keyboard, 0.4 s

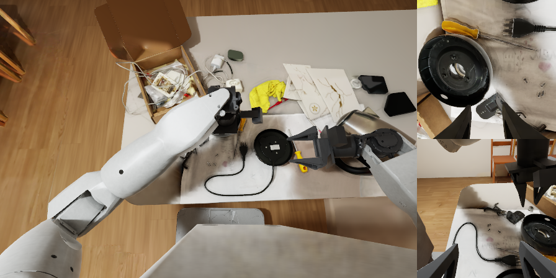R 231 553 165, -97 25 1, 1 1 100, 60. L 54 618 269, 11 98 13, 0 13 -99, 30. Base. Head 0 70. Camera 770, -1 94 34, 100 1 0

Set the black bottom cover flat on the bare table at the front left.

L> x1 B 20 0 0.0
